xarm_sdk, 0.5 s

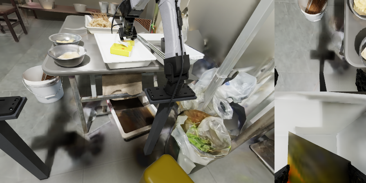R 524 -226 42, 54 -10 -83, 6 -99 15, 62. L 271 358 312, 45 0 -90, 2 -100 1, 94. Camera -334 -31 342, 71 -28 -64, -26 -96 13
right.set_servo_cartesian([523.7, -226.2, 42.5, 169.7, -32.1, 8.8])
right.set_gripper_position(561)
left.set_servo_cartesian([271.3, 358.1, 312.2, 179.3, -26.4, 1.7])
left.set_gripper_position(850)

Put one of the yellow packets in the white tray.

right.set_servo_cartesian([526.5, -226.2, 42.8, 169.9, -32.7, 9.3])
right.set_gripper_position(527)
left.set_servo_cartesian([271.2, 358.1, 312.2, 179.3, -26.4, 1.7])
